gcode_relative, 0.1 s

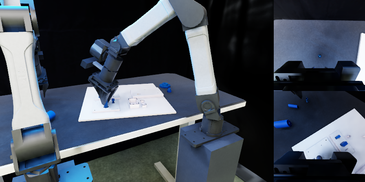R 314 14 43, 38 32 -87, 64 -77 0, 27. L 459 263 61, 49 1 -87, 3 -100 0, 38. Camera -364 195 344, 85 -40 -35, -43 -90 -1

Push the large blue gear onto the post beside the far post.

T1 G91 G1 X-1.6 Y-1.1 Z11.9 A0.0 B0.0 C0.0 S26.7
T2 G91 G1 X3.1 Y0.1 Z0.3
